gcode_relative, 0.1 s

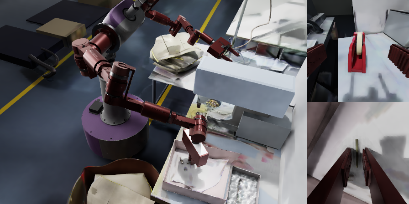R 742 -510 21, 0 1 -100, 67 -74 -1, 15. L 800 250 168, 91 -27 -30, -29 -96 -1, 92. Base. Camera 817 -1210 1058, -27 68 -69, 93 37 0

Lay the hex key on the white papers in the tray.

T1 G91 G1 X0.5 Y-0.6 Z2.1 A0.0 B0.0 C0.0 S14.2
T2 G91 G1 X0.0 Y0.0 Z0.0 A0.0 B0.0 C0.0 S92.0
